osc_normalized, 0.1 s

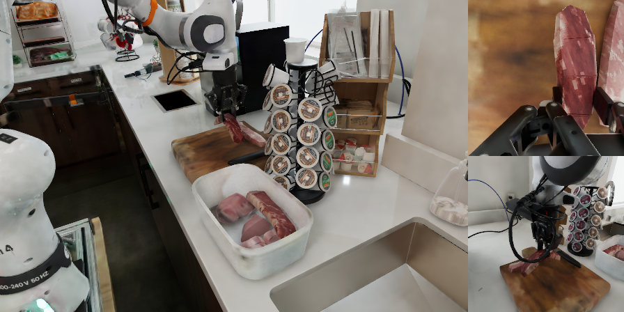R 557 312 125, 0 2 -100, 100 3 0, 39. Camera 199 -550 512, 34 80 -50, 90 -43 -8

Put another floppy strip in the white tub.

[-0.010, -0.007, 0.013, 0.000, 0.000, 0.000, 1.00]
